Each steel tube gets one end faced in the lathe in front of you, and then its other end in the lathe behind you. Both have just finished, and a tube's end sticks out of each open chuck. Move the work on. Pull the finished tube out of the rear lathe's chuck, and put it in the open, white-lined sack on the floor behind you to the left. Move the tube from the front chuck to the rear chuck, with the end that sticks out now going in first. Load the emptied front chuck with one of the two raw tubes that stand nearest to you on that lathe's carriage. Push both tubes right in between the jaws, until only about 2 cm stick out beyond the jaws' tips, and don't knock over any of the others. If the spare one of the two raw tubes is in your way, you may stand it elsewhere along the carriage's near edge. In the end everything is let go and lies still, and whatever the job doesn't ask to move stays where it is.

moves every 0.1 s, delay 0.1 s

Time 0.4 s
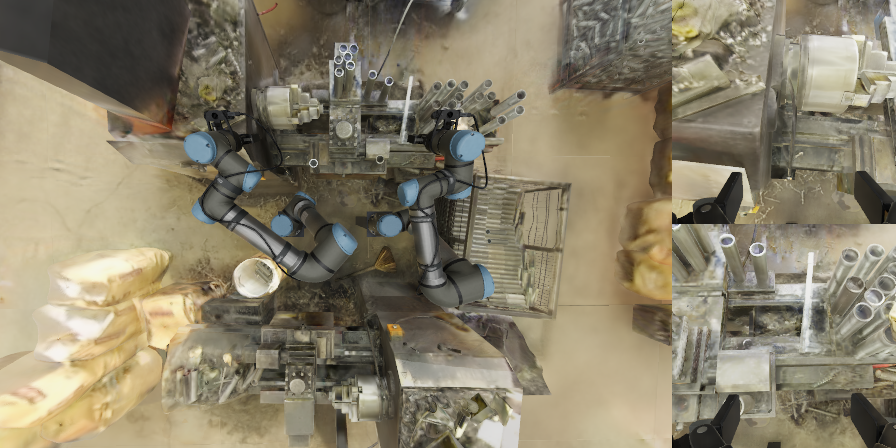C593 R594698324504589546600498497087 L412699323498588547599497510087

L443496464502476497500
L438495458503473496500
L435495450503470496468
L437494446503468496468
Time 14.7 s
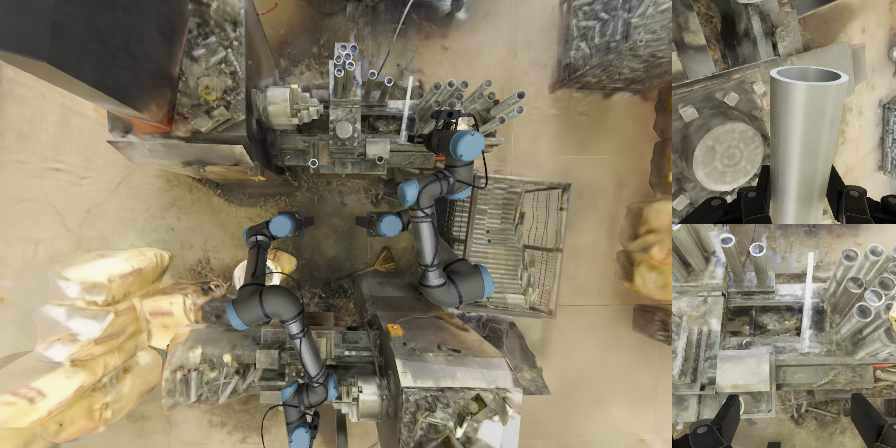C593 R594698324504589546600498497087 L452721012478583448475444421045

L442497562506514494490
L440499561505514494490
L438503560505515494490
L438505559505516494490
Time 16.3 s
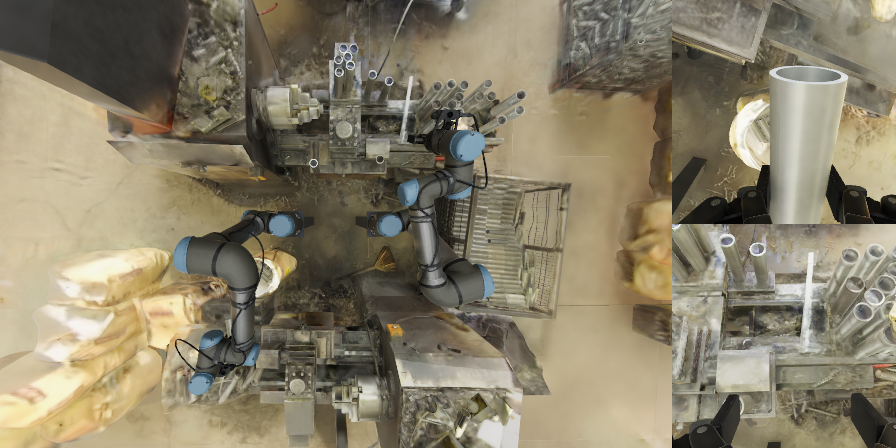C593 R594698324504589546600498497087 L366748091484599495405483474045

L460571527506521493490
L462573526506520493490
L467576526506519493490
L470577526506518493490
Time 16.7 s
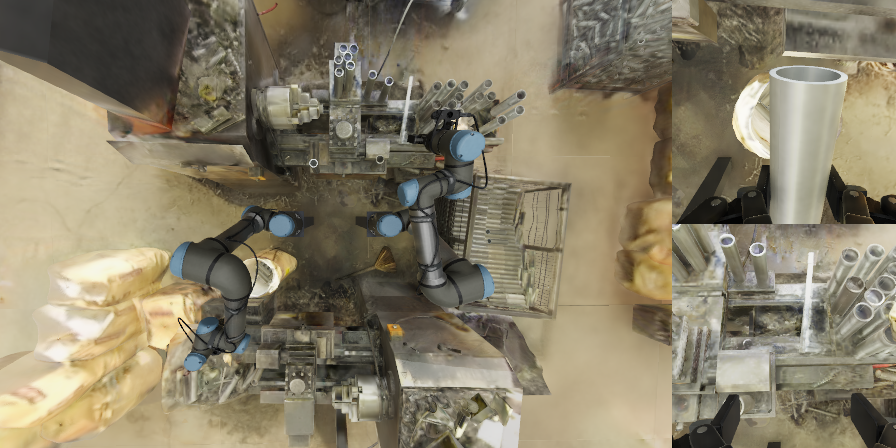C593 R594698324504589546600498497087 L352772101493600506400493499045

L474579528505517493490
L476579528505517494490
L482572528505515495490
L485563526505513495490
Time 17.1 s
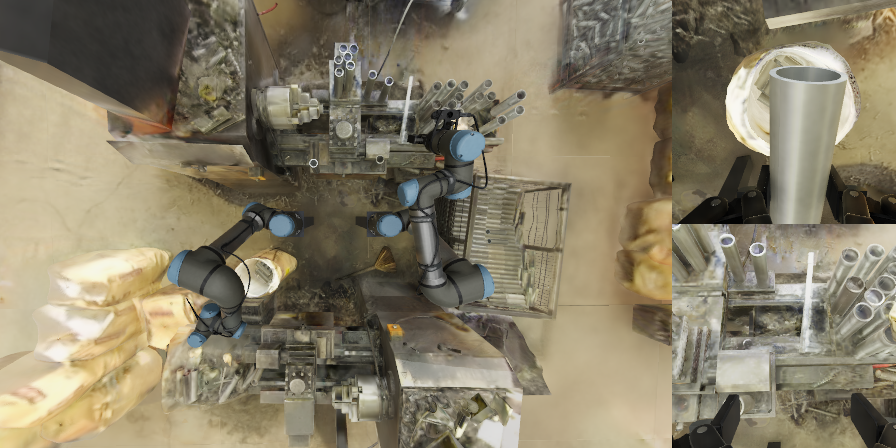C593 R594698324504589546600498497087 L342800110503599512402500520045

L491544519503509496490
L493532514502506497490
L498515506501503499490
L499508504
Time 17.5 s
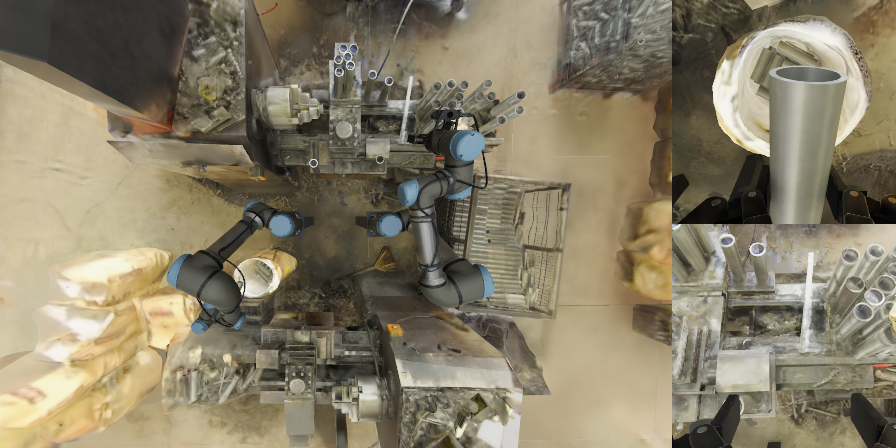C593 R594698324504589546600498497087 L339815117508598515405503531045

hold
hold
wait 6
L502506501500500498490
L504511502499500496490
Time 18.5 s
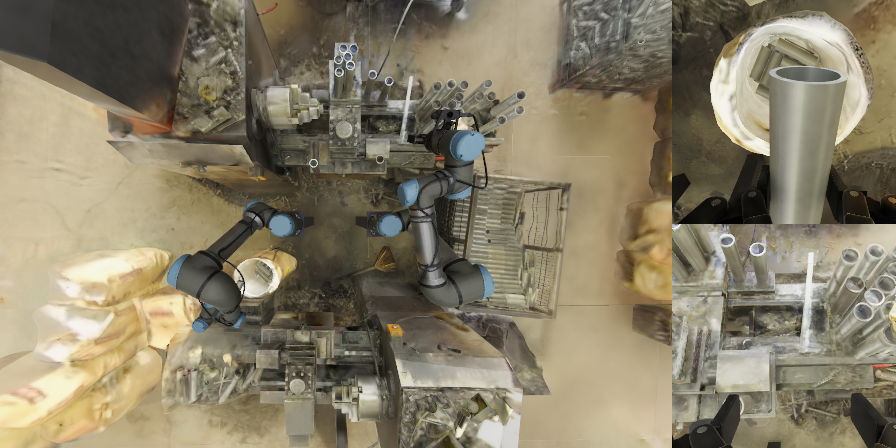C593 R594698324504589546600498497087 L339816117509598516405504532045

L510526503499499492490
L514535504498499489490
L521553507498499484490
L524561507497499481490
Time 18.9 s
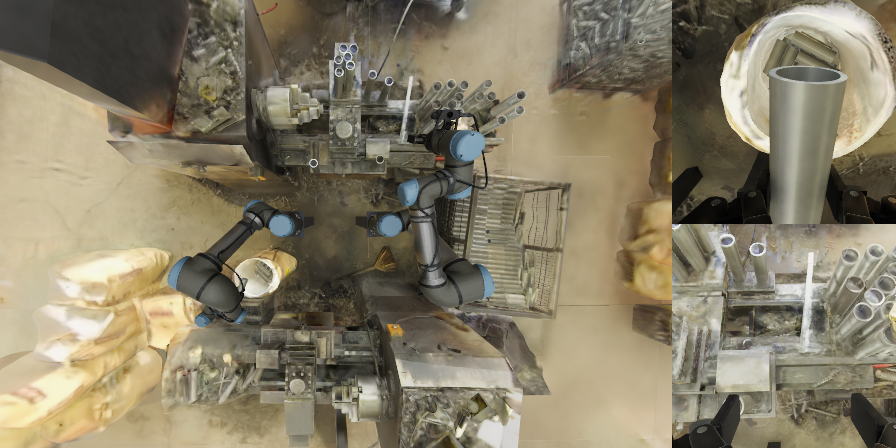C593 R594698324504589546600498497087 L343826119519597514406514531045

L525571507497499480490
L523572506497499481490
L517575505498499486490
L513575504499499489490
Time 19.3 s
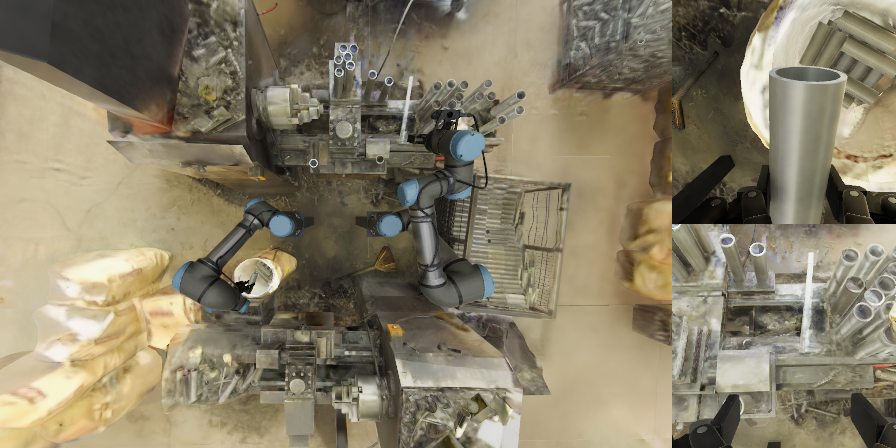C593 R594698324504589546600498497087 L352852121542590511412537529045

L506577501499499495490
L502577500499500497490
L500578500
L500578500
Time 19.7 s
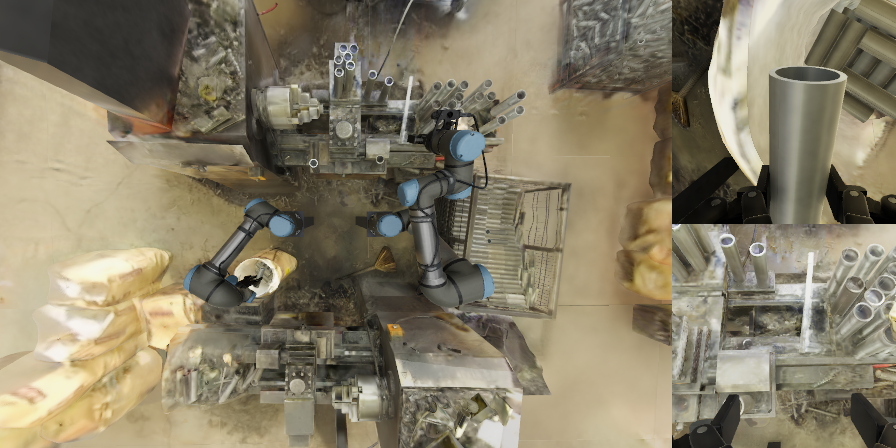C593 R594698324504589546600498497087 L354880122548587511414544527045

L500579500
L499579499
L499579499
L499578499
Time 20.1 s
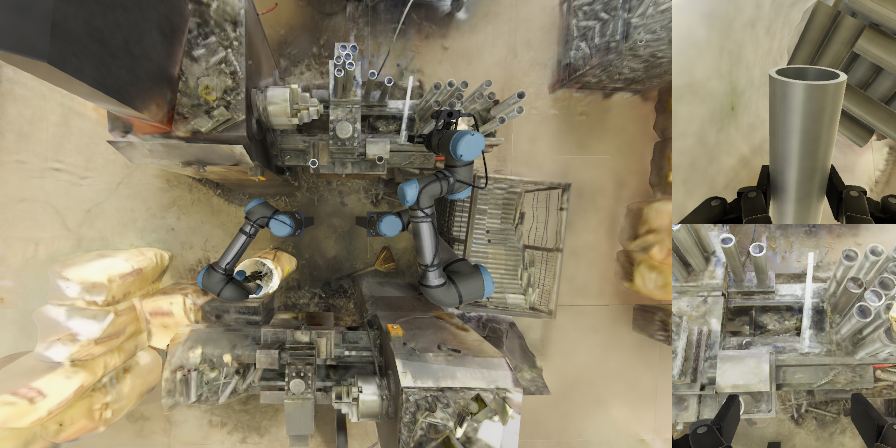C593 R594698324504589546600498497087 L354908122548587511414544528045

L500574500
L500569500
L500559500
L500552499
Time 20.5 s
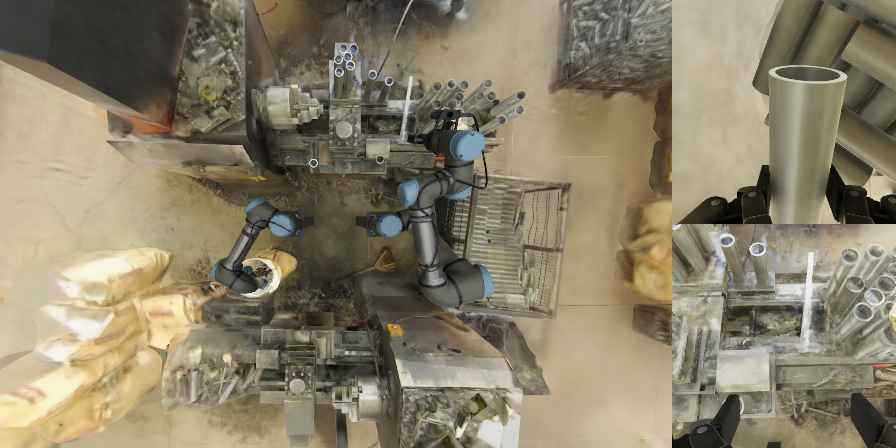C593 R594698324504589546600498497087 L354935122548587511414544527045

L500537499
L500528500
L500515500
L500511500
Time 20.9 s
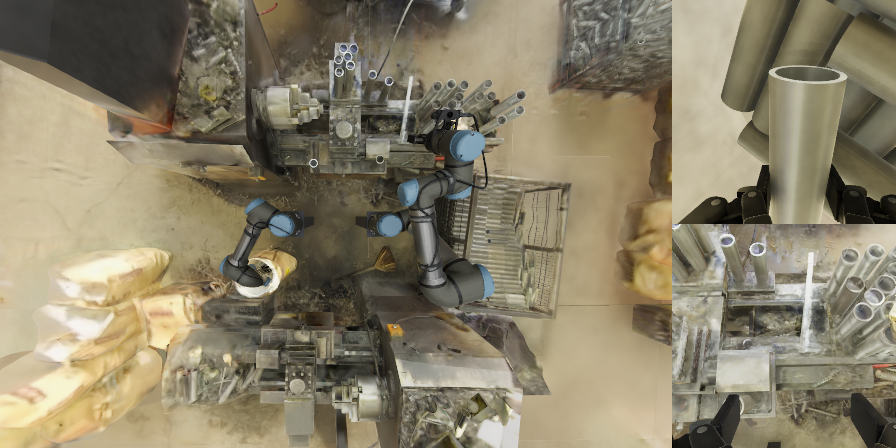C593 R594698324504589546600498497087 L354948122548587511414544528045

L500504500
hold
hold
hold
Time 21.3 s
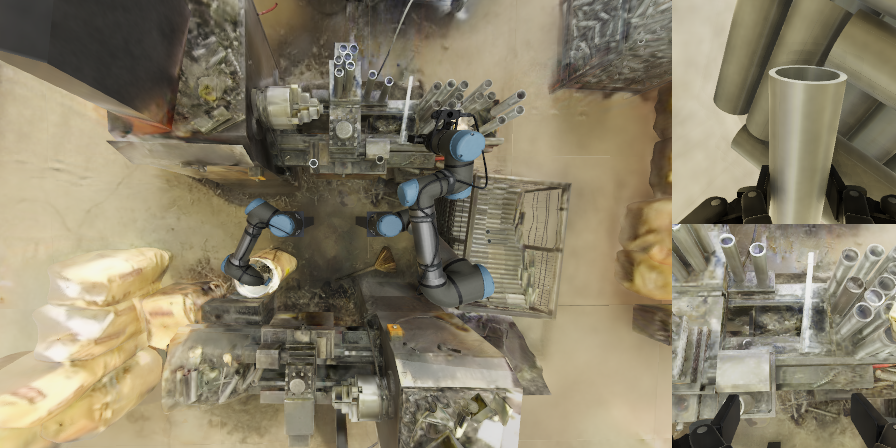C593 R594698324504589546600498497087 L355950122548587511415544528045

L499500499
L499501499
L499502499
L500503500
L500503500
L500503500
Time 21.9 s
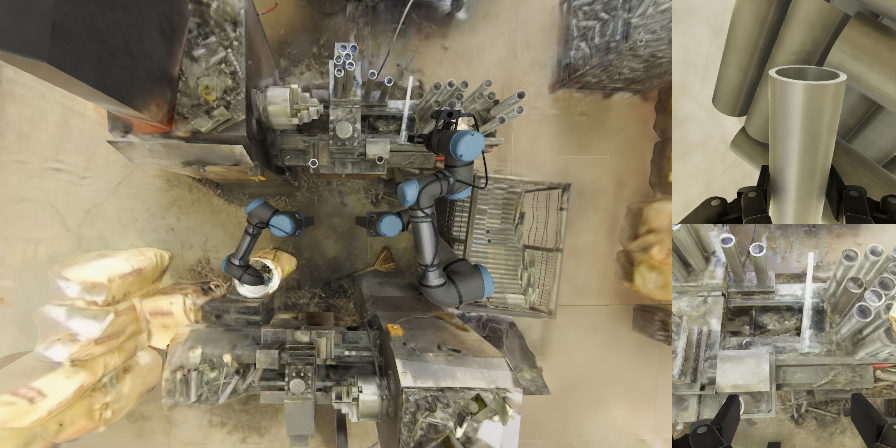C593 R594698324504589546600498497087 L354951122548587511415544528045

L500500500
L500500500
L501499501
hold
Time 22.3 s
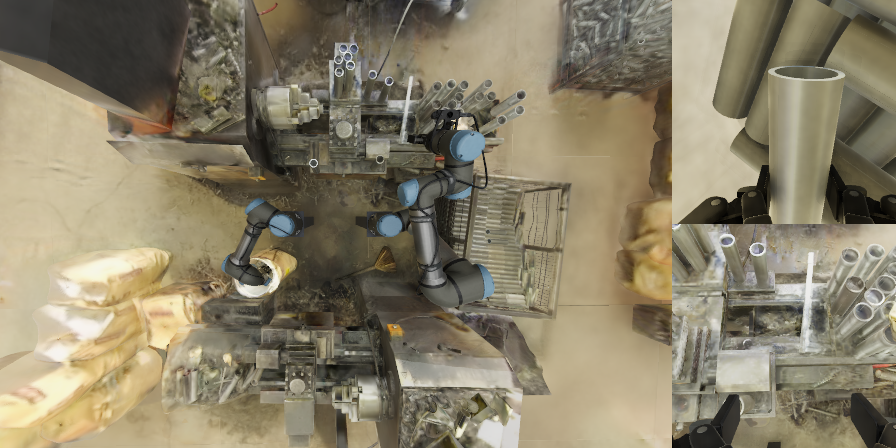C593 R594698324504589546600498497087 L354951121548587510415544528045

hold
hold
hold
L499499499500500500517
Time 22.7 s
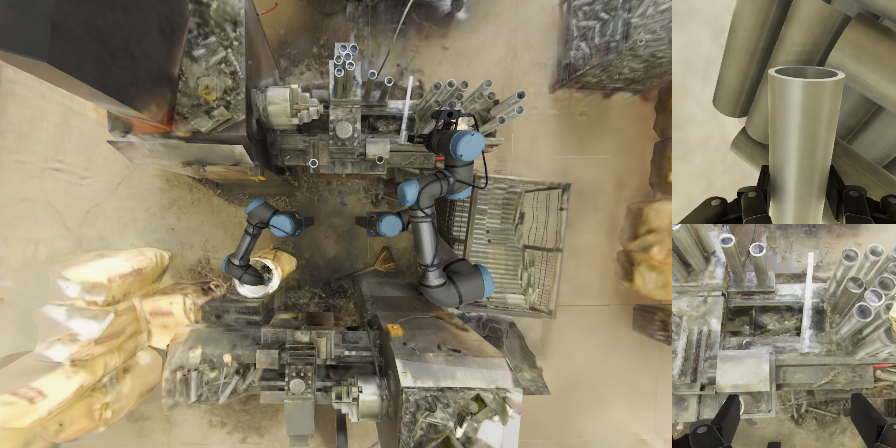C593 R594698324504589546600498497087 L354951122548587511415544528045

L499499499500500500517
L499499499500500500517
L499500499500500500515
L500497500
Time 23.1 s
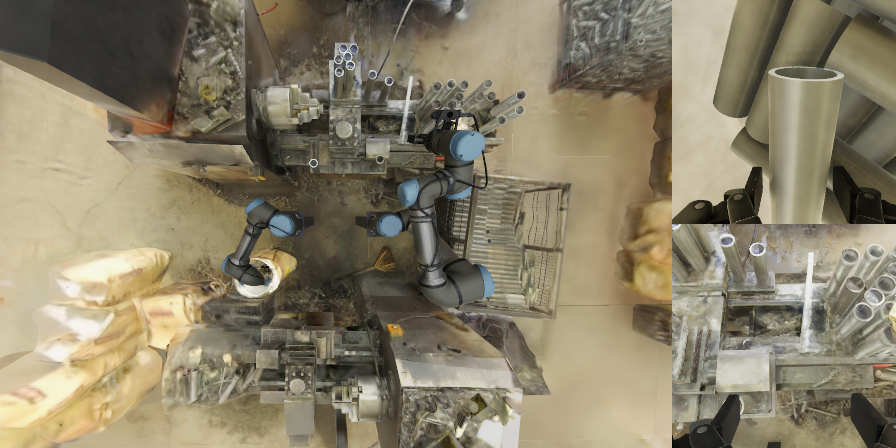C593 R594698324504589546600498497087 L354951122548587511415544528060

L500494500
L501482502
L500471500
L500452501
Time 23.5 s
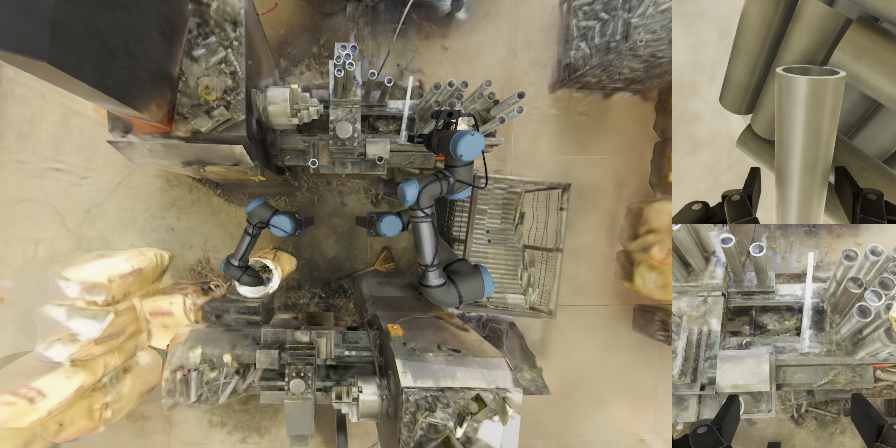C593 R594698324504589546600498497087 L354947122548587511415544528062

L500441500
L500427501
L500422500
L500417500
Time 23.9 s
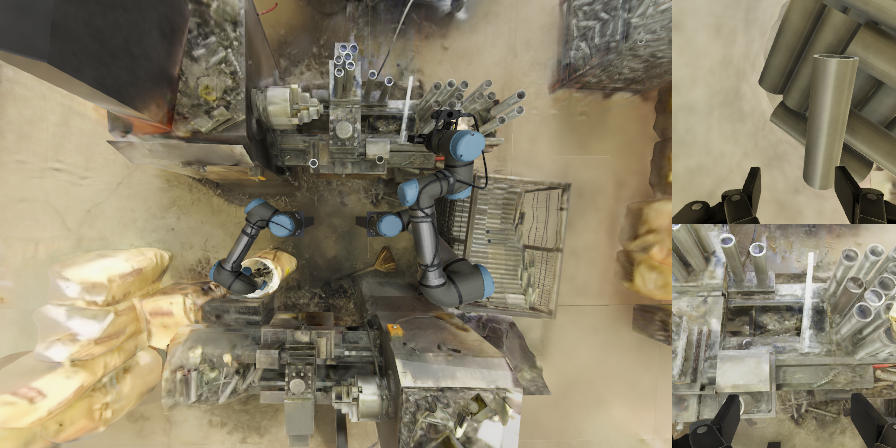C593 R594698324504589546600498497087 L354925122548587511415544528062

L500416500
L500416501
L500416501
L499417501
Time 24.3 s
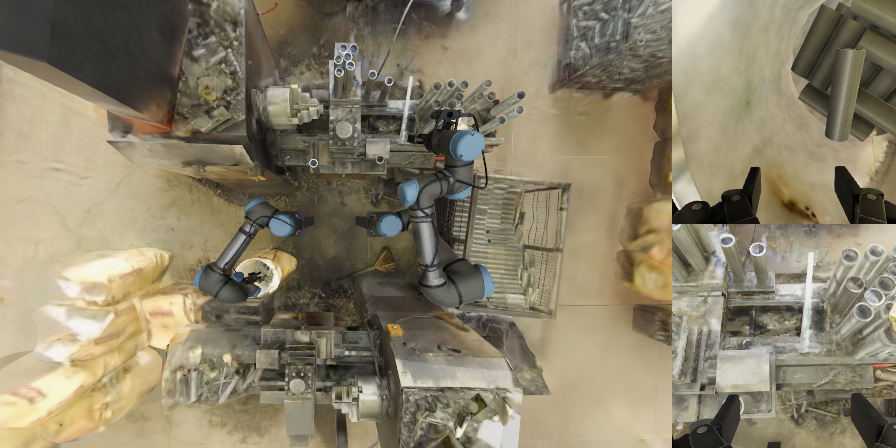C593 R594698324504589546600498497087 L354894121548587511415544528062

L499416502500501500500
L496417506501504501493
L493417510501506501493
L490419516503509501494
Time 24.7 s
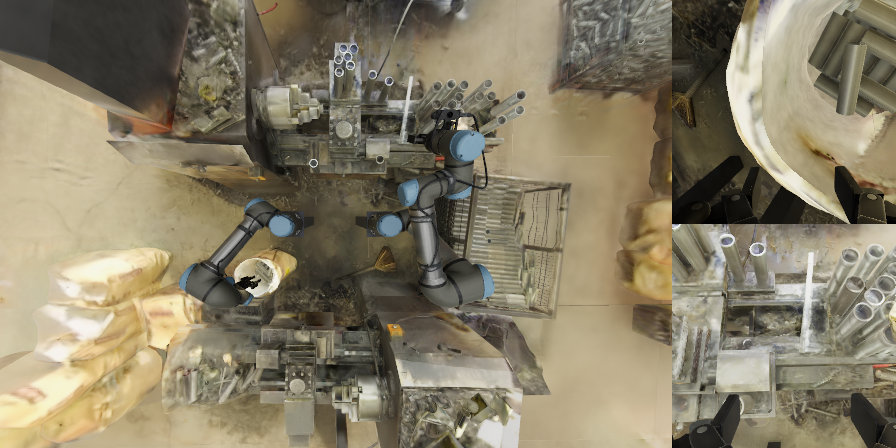C593 R594698324504589546600498497087 L353864122548587510415543530059

L488420520503510501500
L489422526504513502500
L489423529504513502500
L491425534504515502500
